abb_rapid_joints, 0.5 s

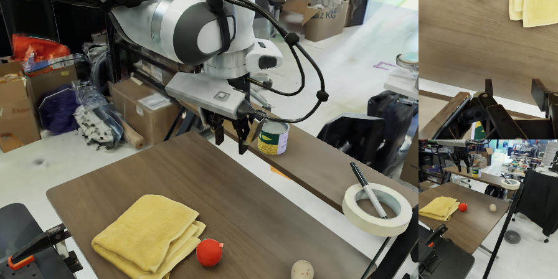R joints 1 33 4 -103 -3 142 -10, 681 55 198, 9 2 -100, -27 96 -1, 50. Camera 252 -408 638, 52 64 -56, 78 -63 0
MoveAbsJ [0.6,33.5,4.1,-102.7,-3.0,142.4,-9.7], vmax, fine, tool0;
g_MoveTo 50.0;

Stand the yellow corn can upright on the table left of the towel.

MoveAbsJ [0.1,43.9,4.8,-81.0,-2.7,132.7,-13.5], vmax, fine, tool0;
g_MoveTo 64.9;
